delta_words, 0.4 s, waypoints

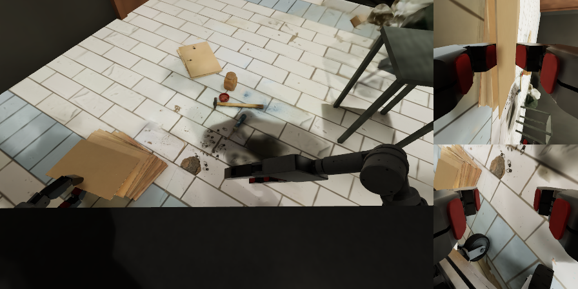R 91 738 291, -61 76 21, 79 61 8, 106. L -564 815 294, 31 38 87, 16 -92 35, 28. Base. Camera 929, 0 86 51, 100 0 0

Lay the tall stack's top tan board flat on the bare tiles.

R right 0 tipaway 0 L up 3 away 2 tipaway 0 close 28 B500500500
